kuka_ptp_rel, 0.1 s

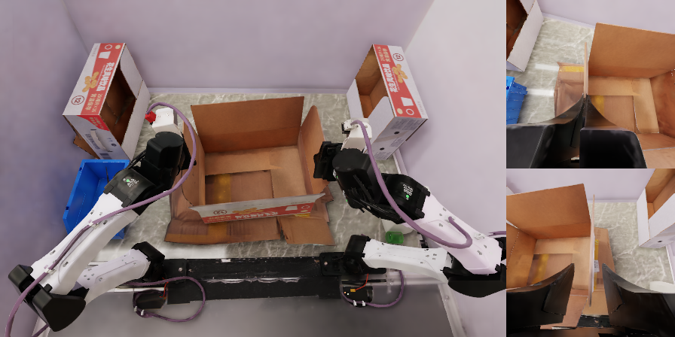R joints 58 48 65 -51 48 30, 205 -185 320, 93 8 -35, 6 -100 -7, 52. L joints -38 53 58 -35 -30 -29, 264 186 278, 90 -6 -42, 3 -98 21, 2. Camera -191 45 943, 50 -6 -86, -5 -100 4

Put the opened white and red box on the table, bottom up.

R: PTP_REL {A1 -0.04, A2 -0.25, A3 -0.83, A4 0.58, A5 -0.05, A6 -0.13}
R: GRIP(50.5)
L: GRIP(0.0)
